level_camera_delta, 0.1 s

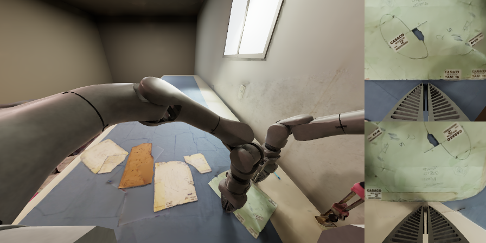R 407 595 382, 0 100 -1, -56 1 83, 6. L 201 597 247, 0 100 -1, 55 0 -84, 5. Base. Camera 611, 0 50 87, 100 0 0

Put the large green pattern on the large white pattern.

R496500499500500500499 L500500500500500500499 B500500500
